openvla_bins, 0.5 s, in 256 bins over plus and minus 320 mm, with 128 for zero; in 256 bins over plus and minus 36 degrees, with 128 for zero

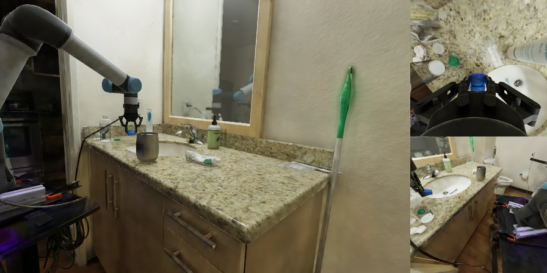R -436 -34 1190, -4 99 14, 95 0 32, 37. Camera 222, 4 -99 -15

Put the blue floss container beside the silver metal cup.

128 128 128 128 128 128 0
